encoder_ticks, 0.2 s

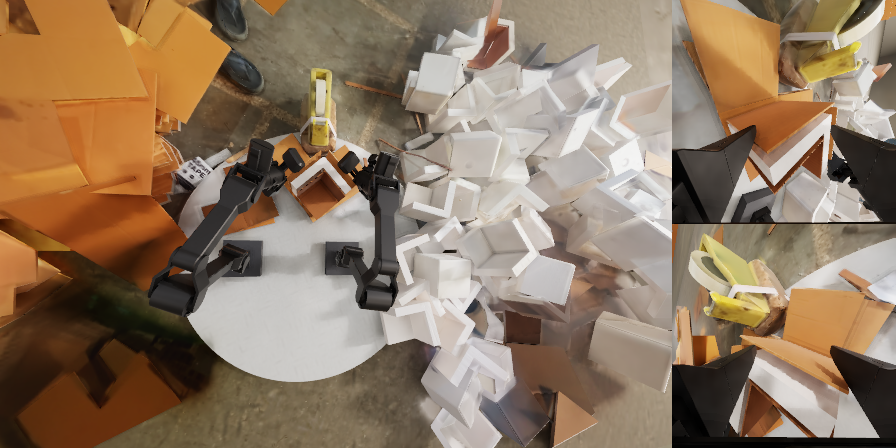R joints -9 72 52 -35 -21 35, 323 -189 193, 57 28 -77, -43 -71 -57, 86. L joints -22 76 51 -23 20 -64, 307 10 195, 45 -55 -70, 38 -60 71, 86. Camera 71 -11 867, 9 -19 -98, 1 -98 19
1946,2870,2636,1644,1806,2442,86,1798,2918,2625,1787,2278,1320,86

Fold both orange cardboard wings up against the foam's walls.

1970,2828,2607,1642,1815,2469,86,1764,2908,2625,1779,2268,1307,86
